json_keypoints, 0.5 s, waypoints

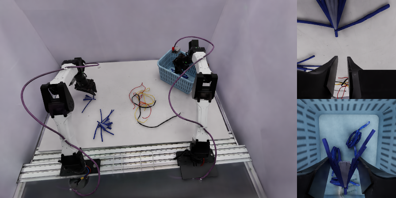R 569 -307 98, 45 48 -75, 74 -68 1, 51. L 445 272 69, 5 -1 -100, 96 -29 5, 20. Camera -186 -46 864, 57 -4 -82, -8 -100 -1
{"right": {"points": [514.6, -365.0, 188.6, 542.6, -283.4, 98.0, 594.8, -331.2, 98.7]}, "left": {"points": [439.4, 273.5, 188.4, 464.4, 266.5, 69.5, 426.0, 278.1, 67.6]}}

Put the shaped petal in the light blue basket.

{"right": {"points": [514.4, -361.1, 178.8, 540.3, -282.3, 86.1, 588.6, -326.5, 85.2]}, "left": {"points": [438.6, 285.0, 165.4, 456.5, 279.3, 45.2, 417.5, 290.7, 45.7]}}
